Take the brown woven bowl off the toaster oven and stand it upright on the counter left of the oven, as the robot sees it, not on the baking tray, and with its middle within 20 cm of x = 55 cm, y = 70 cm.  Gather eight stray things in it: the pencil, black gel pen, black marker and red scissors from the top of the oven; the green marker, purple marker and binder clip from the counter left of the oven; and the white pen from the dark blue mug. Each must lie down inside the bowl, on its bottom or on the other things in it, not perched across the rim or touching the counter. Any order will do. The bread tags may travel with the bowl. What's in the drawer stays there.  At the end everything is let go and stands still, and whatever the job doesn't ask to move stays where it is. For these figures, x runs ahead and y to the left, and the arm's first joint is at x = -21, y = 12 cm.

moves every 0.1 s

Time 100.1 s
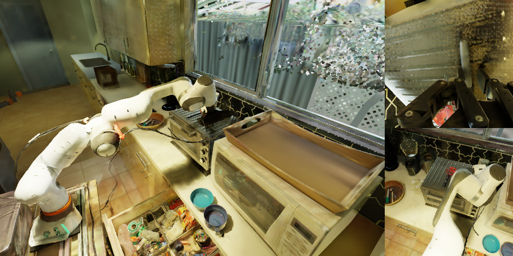C532 R524641485514589543407527474022e406610416

R505508498498502498473
R505507498498502498483
R502507497497501499488
R500507497497501500488
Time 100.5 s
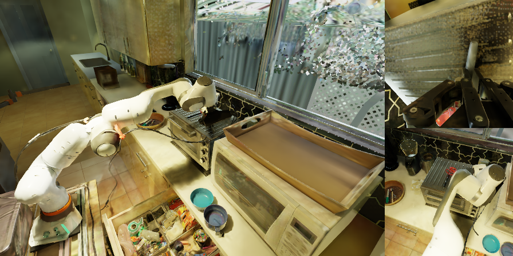C532 R526641486517589542408529475012e406610416

R498506497498501501488
R498506497
R498506497
R498506497
R498506497
R496500496
R494493495
R489481493
R485469491
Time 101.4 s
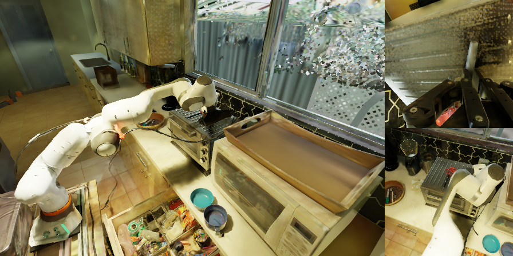C532 R526640485517589541408529475012e406609416

R481459490
R479453489
R481457490
R485464491
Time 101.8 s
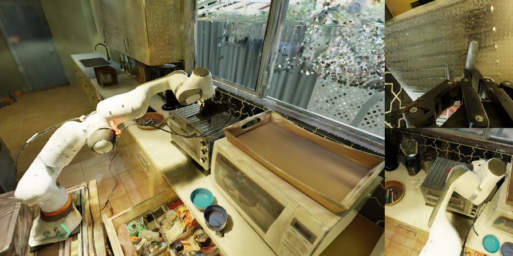C532 R522631484517590541408529474012e404606416

R489476493
R493484494
R495489495
R495490495
R495489495
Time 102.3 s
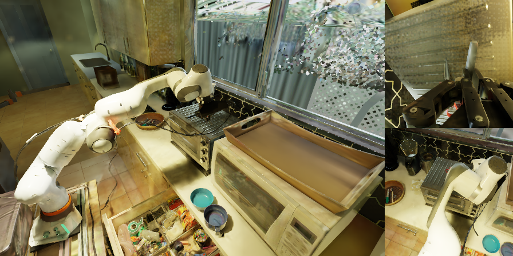C532 R521628483517590540408529474012e404605415

R495489495
R496489496
R497491498
R498495500
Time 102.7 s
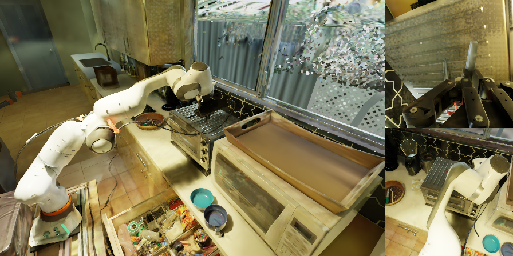C532 R520626482516590540407528475012e404605415

R499499502
R499501502
R500502502
R500502501
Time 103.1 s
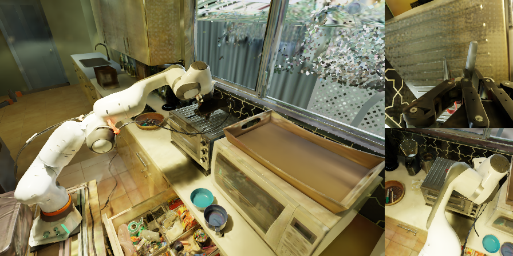C532 R520625482516590541407528475012e404605415

R500502501
R500502501
R500502501
R500502501
R501502500
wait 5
R493499508
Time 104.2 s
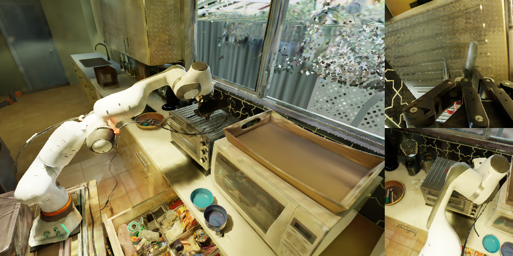C532 R520626482516590541407528475012e403604415

R486497515500502500490
R472495528500504501490
R459491537499506502490
R443487548499508504490
